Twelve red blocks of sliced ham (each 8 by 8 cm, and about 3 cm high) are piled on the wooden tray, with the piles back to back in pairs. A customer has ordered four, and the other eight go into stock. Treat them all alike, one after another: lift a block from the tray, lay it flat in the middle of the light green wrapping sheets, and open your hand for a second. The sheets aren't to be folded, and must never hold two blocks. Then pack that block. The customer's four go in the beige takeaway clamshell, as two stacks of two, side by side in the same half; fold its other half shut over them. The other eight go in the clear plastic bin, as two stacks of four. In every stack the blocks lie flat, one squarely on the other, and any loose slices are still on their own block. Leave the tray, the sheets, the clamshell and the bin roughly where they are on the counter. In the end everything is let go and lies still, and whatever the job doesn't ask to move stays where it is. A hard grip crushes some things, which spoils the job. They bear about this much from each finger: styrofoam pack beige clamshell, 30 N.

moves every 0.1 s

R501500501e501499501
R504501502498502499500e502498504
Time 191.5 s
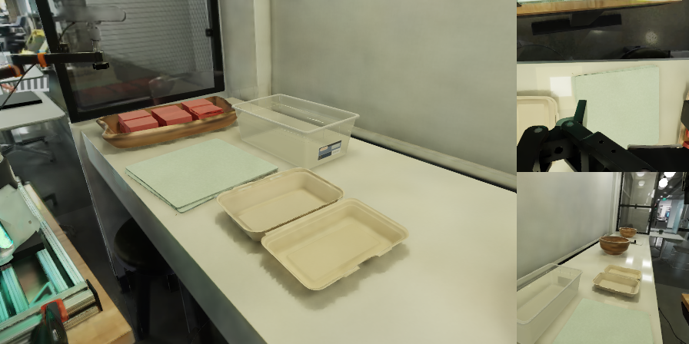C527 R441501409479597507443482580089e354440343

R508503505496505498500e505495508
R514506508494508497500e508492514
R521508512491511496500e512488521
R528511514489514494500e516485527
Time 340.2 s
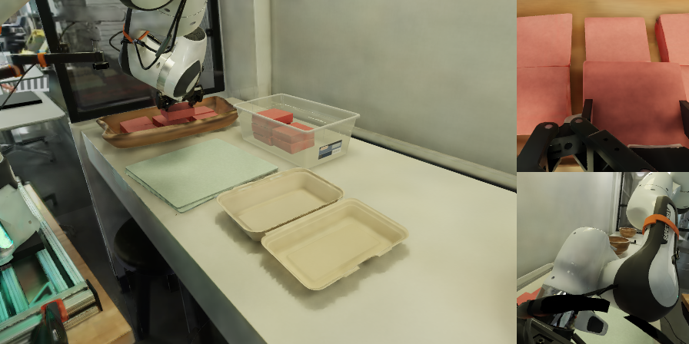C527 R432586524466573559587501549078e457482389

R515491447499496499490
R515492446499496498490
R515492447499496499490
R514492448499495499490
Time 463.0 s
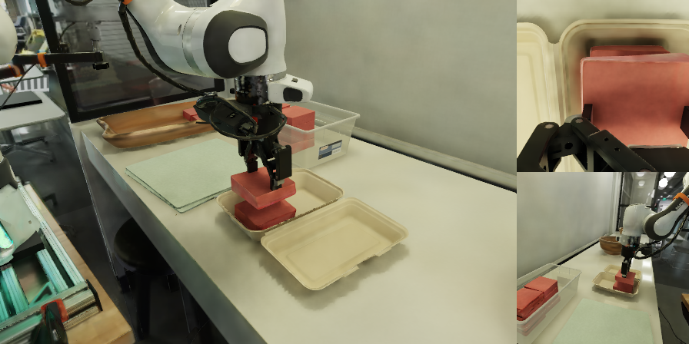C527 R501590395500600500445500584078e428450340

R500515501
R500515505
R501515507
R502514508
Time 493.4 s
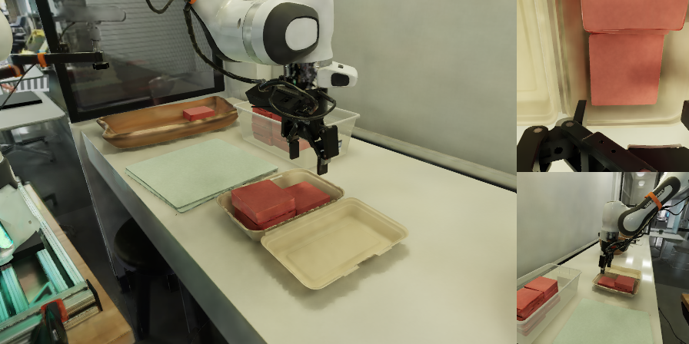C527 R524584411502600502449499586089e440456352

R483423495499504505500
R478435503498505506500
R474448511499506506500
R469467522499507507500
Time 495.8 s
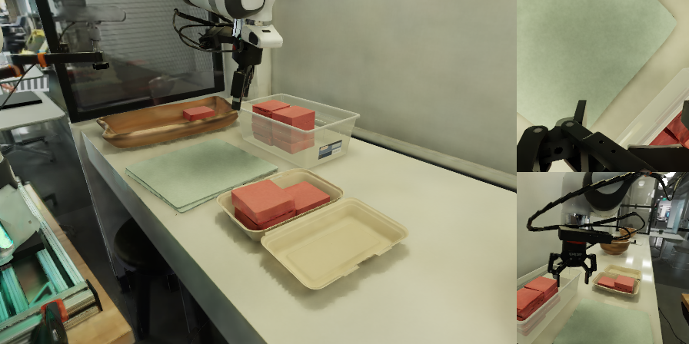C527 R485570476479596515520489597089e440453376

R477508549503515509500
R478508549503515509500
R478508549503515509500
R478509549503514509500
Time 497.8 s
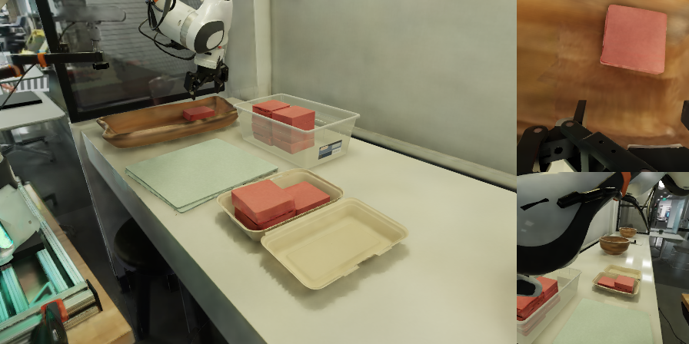C527 R451579542473587541579495562089e442473412

R480513549501510507500
R480515549501509506500
R481516548501508506500
R484521544501506505500
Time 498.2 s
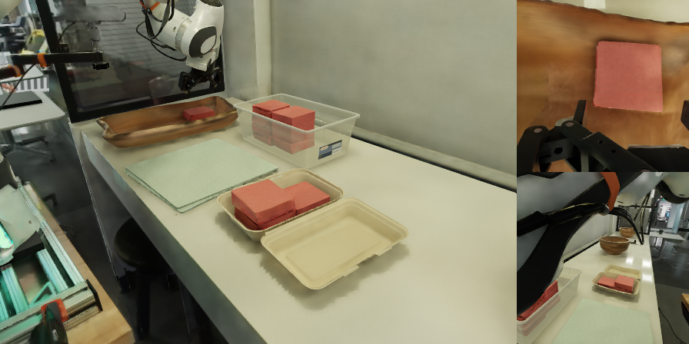C527 R445582553473586543583497556089e439478420

R487524537501505504500
R491525531500504504500
R496520521500503503500
R499519515500503503500
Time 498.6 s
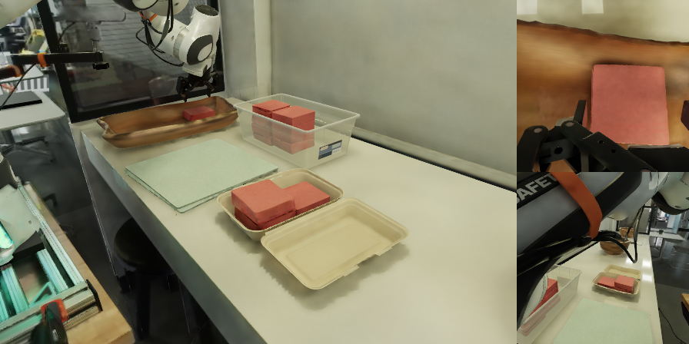C527 R440587563473585545584498554089e436486427

R501518511500502502500
R501518508500502502500
R500518508
R499517507
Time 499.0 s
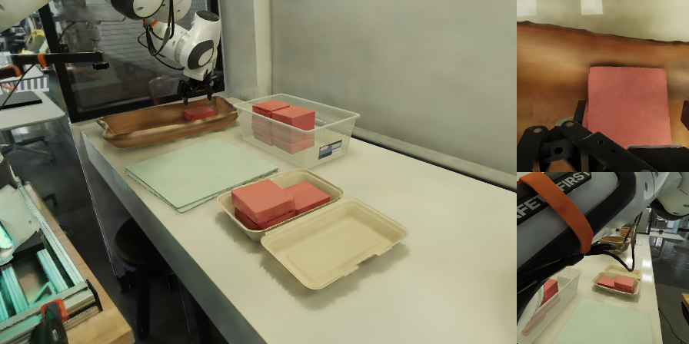C527 R440590564473585545585499553089e436489429

R499516506
R500516505
R501516504
R501514503
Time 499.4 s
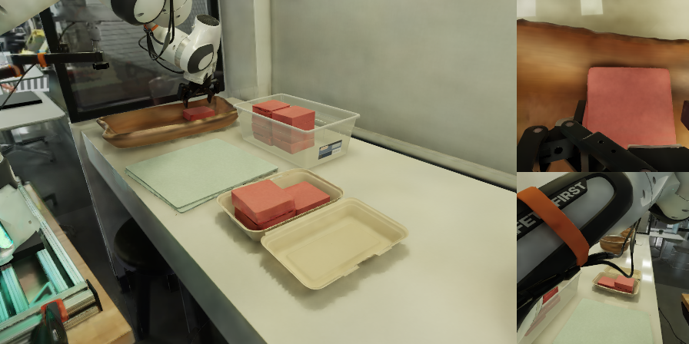C527 R440593565473585545585499553089e436492430

R501512503
R501509503
R501508503
R501507502
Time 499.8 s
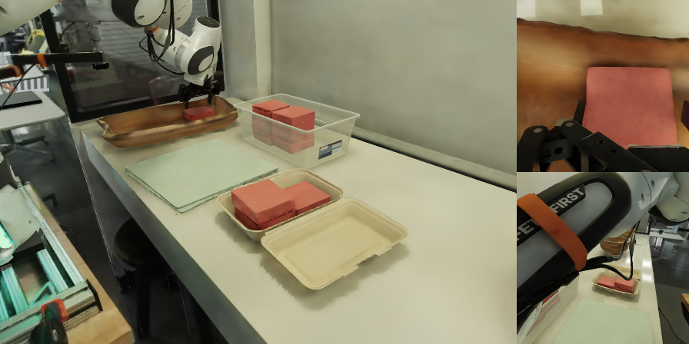C527 R440594565473585545585500552089e436492431

R501507502
R500506501
R500504501
R500502501
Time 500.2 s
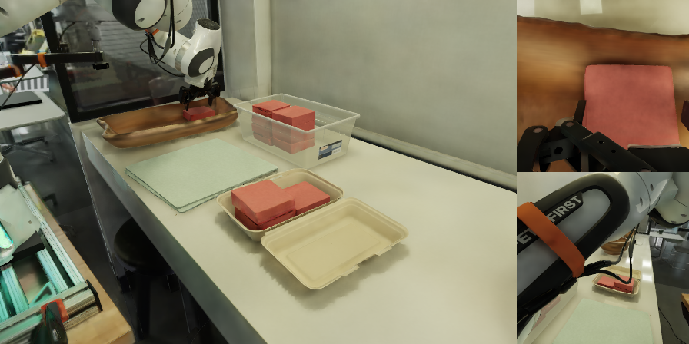C527 R440596566473585545585500552089e435494431

hold
hold
hold
hold
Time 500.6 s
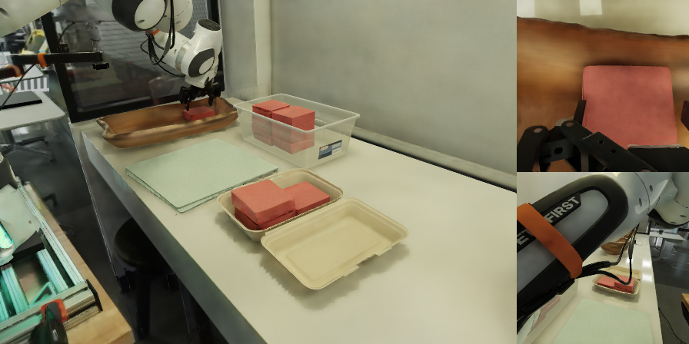C527 R440596566473585546585500552089e435494431

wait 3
R500500500
R501500501
R501503501
R501507501
R500511500
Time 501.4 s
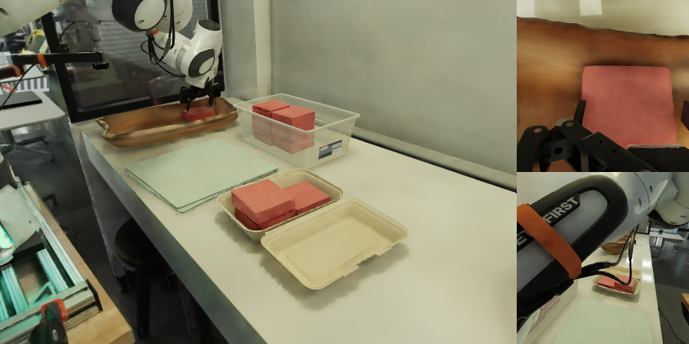C527 R440596566473585546585499552089e435494432

R500513500
R500511501
R501510502
R501509502
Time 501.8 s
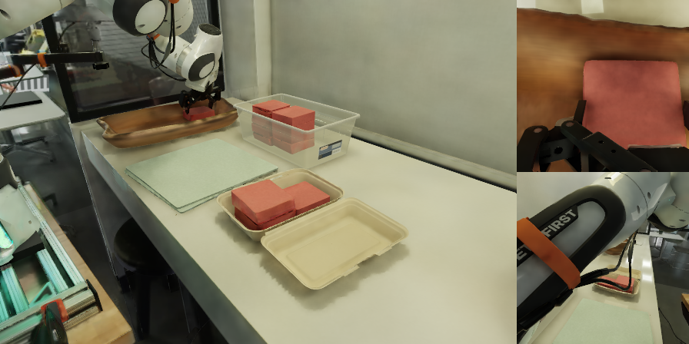C527 R440599566472585545585500553089e435496432

R501508502
R500508501
R499508501
R499506502
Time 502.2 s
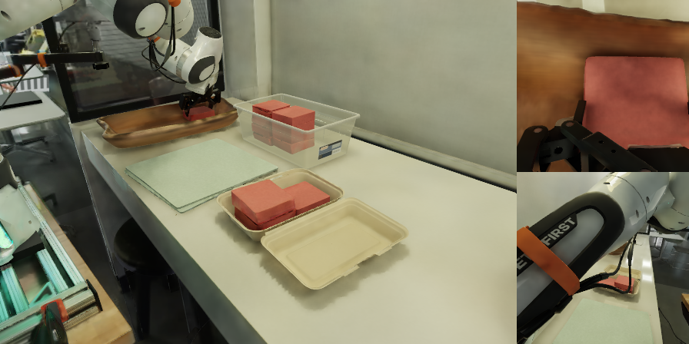C527 R440601565472585544585501553089e435497432

R500504502
R501502502
R502501502
R502501502
R502501502
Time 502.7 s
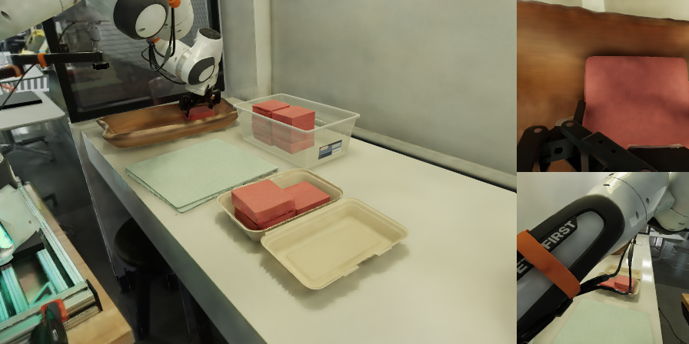C527 R440602565472585545585501553089e435498432

R501502502
R501502501
hold
hold
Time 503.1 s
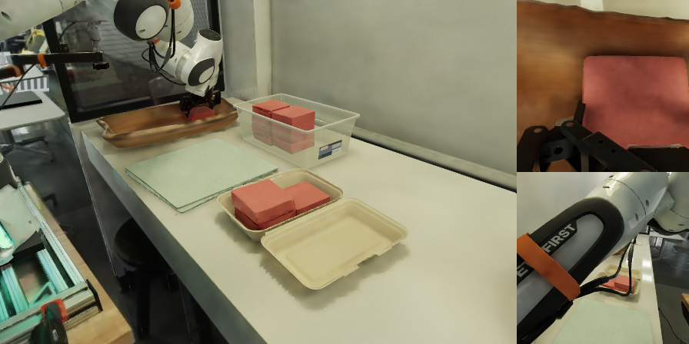C527 R440603566472585545585500552089e435498433

hold
hold
hold
R500500500500500500460
R500500500499500500460
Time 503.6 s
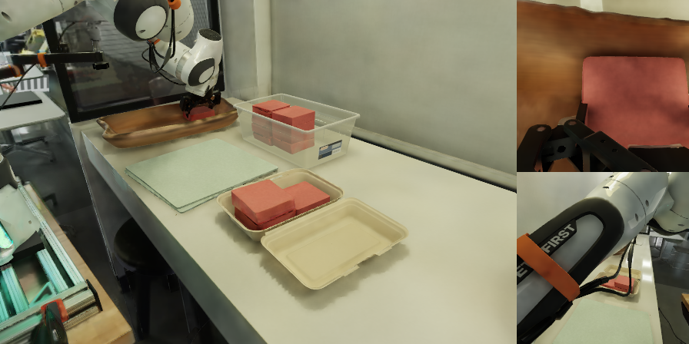C527 R440603566472585545585500552082e435499433

R500500500499500500460
R500501499499500500460
R500501499499500500460
R500501499499500500460
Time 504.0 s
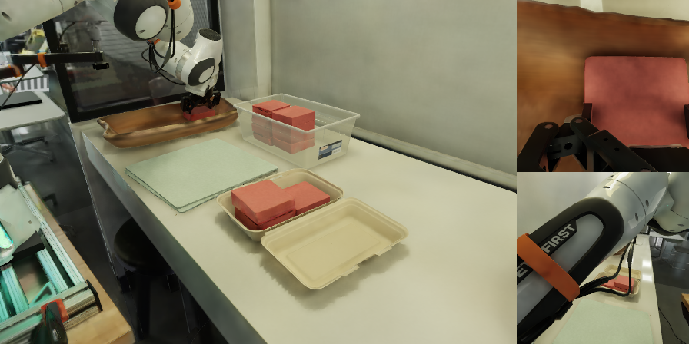C527 R440603566472585545585500552078e435498433

R500489499
R500478499
R500464498
R500450495
R500444485499502501490
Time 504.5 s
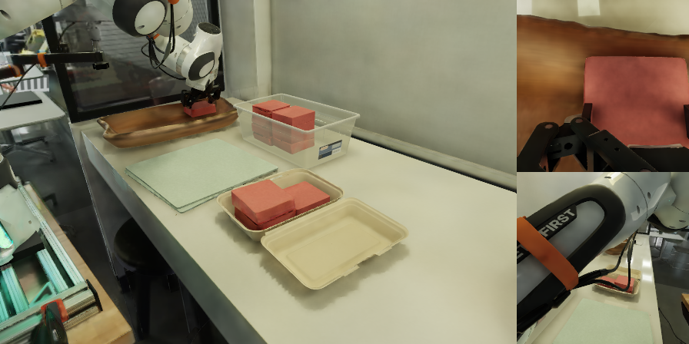C527 R441596568474584547585498552078e435495432

R500443473498502502490
R500454456497503502490
R500465444497503502490
R500478436497504502490
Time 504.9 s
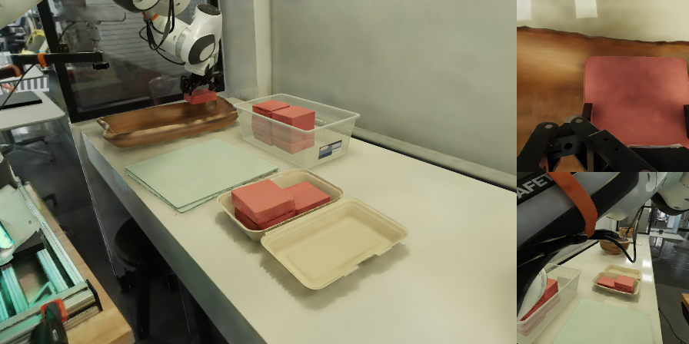C527 R443585564474584547586498551078e437486427

R499486433498505502490
R498491432498505502490
R497493432498506502490
R497492434499506502490
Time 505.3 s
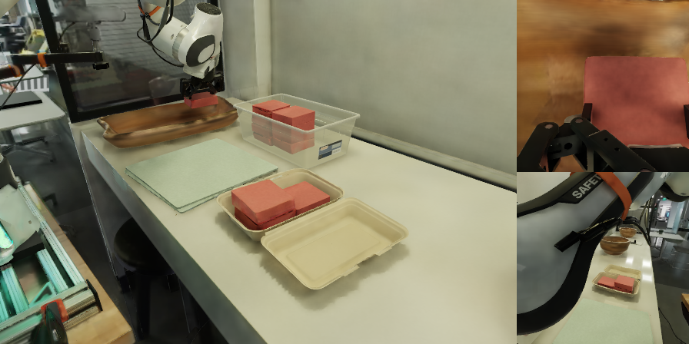C527 R446585549475585547588499548078e441477417

R497491434499506501490
R497491435499506501490
R497491435499505501490
R498491435500505500490
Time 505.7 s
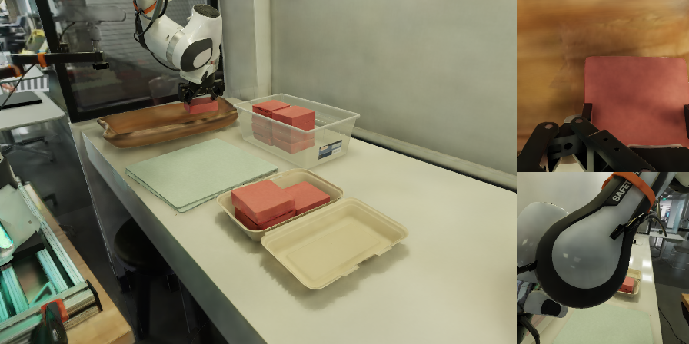C527 R449586532477585548591500542078e444470406

R498492436500505500490
R499493436500505500490
R498493437500504500490
R499493437500504499490
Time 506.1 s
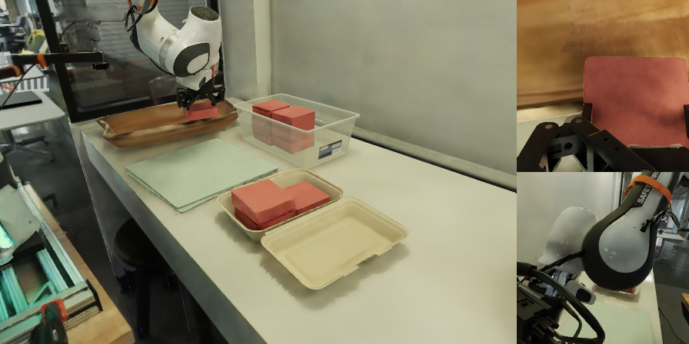C527 R451586517479584549592501538078e445465396

R499493438499504499490
R499494438499505499490
R499494438499505499490
R499495439500505498490
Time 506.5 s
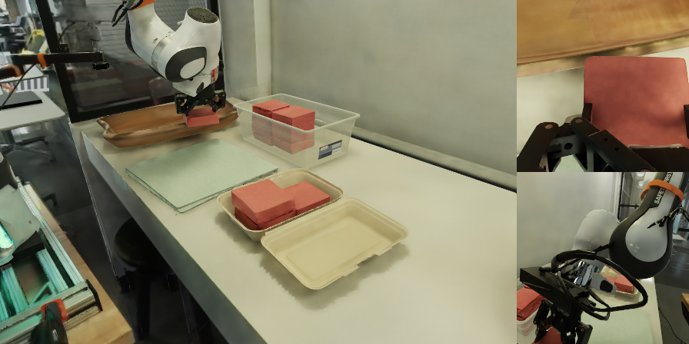C527 R453587502481584550594501534078e446461385

R499496439500504498490
R499496439499504498490
R499496440499504498490
R499497440499504498490
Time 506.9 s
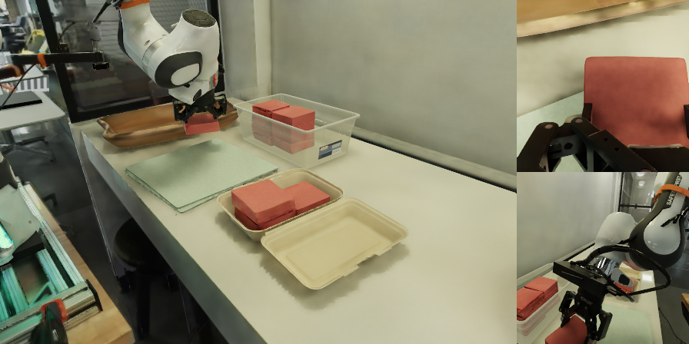C527 R456587487483584551595501530078e445458374

R499497440499504498490
R499498441499504498490
R499502442499504498490
R498506444499503498490
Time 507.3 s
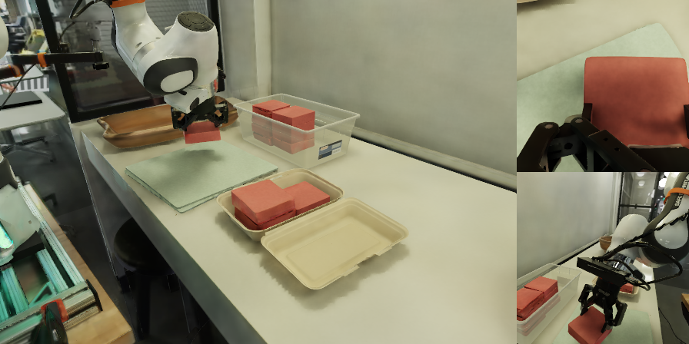C527 R458588472485584552597502525078e443456364

R495505459499502498490
R494510467
R494513474
R494516476500500498490
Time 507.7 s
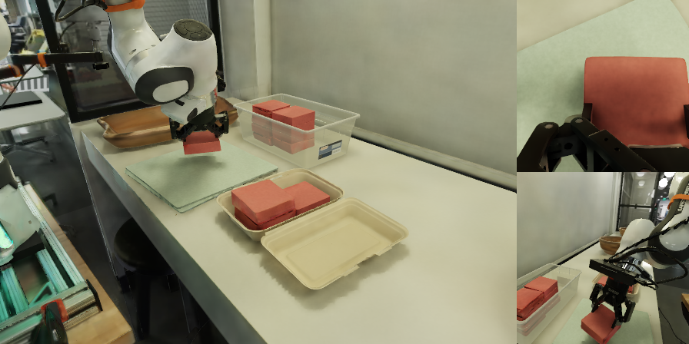C527 R459592463486585551597502523078e443457359

R494512482
R493513488
R492513492
R492513494
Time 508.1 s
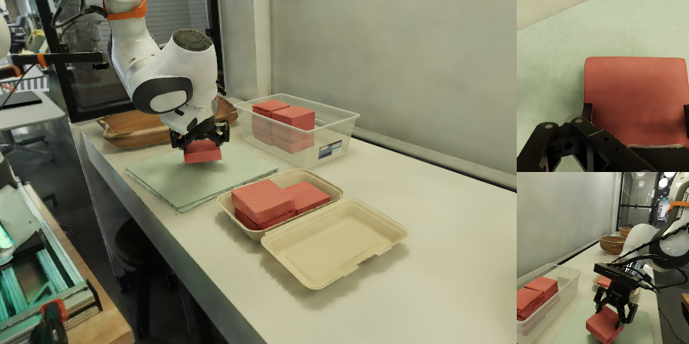C527 R460596460487585551597502523078e444458358

R492512496
R493510497
R494509498
R495509498
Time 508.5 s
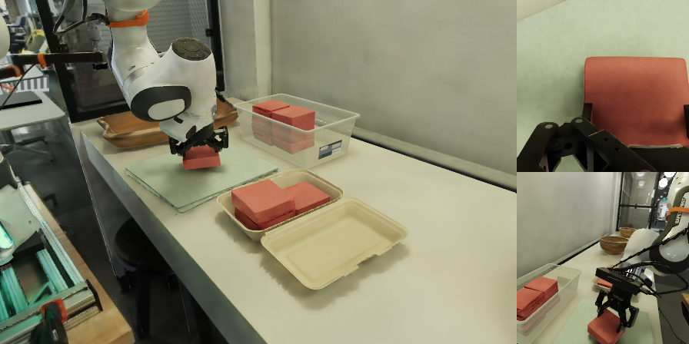C527 R459600458487585551597502523078e446460359

R496509499
R496507500
R496504500
R496501501
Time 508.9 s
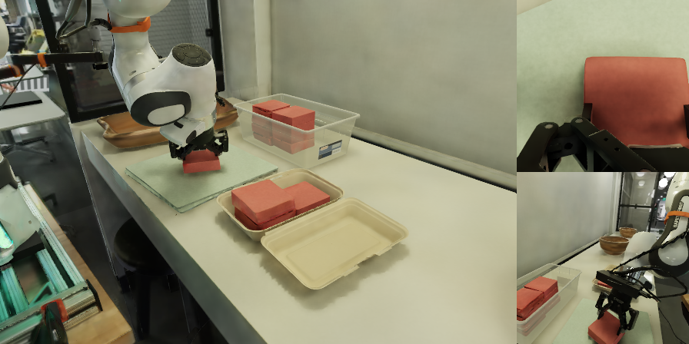C527 R458602458486585551597502523078e447462360

R497500500
R497499500
R497499499
R496500499
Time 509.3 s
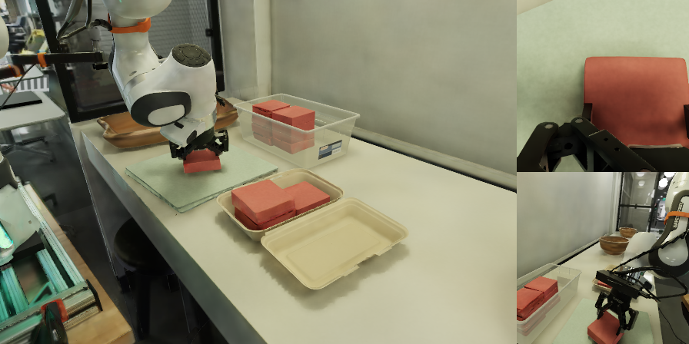C527 R459602459487585551597501523078e447462360

R496500499
R496500498
R497500498
R498500498
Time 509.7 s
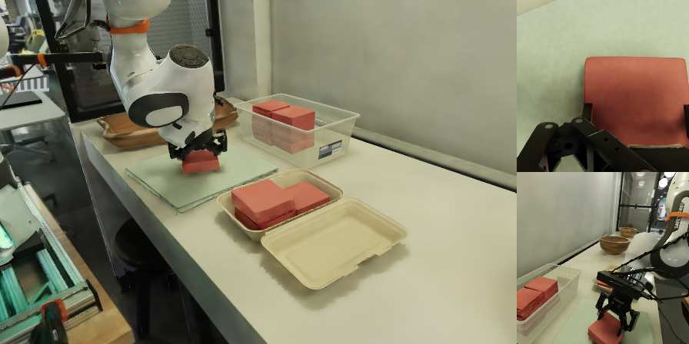C527 R458602458487585552597500524078e448462360

hold
hold
hold
hold
R501499499500501499514
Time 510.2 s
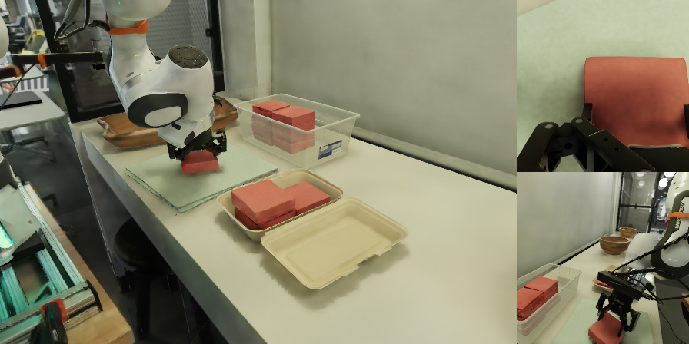C527 R458602458487585552597500523078e448462360

R501498499500501499511
R500499499500500500511
R499499499499500500505
R499500498494500499500
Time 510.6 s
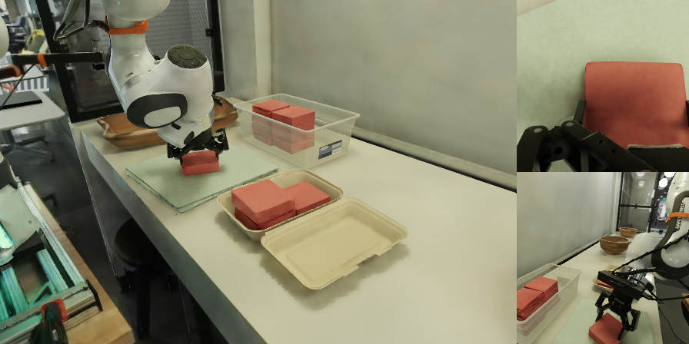C527 R458602458488584552597500523089e448462360

R499501498490500498500
R500502497483500497500
R501501497476501495500
R503499498472502494500
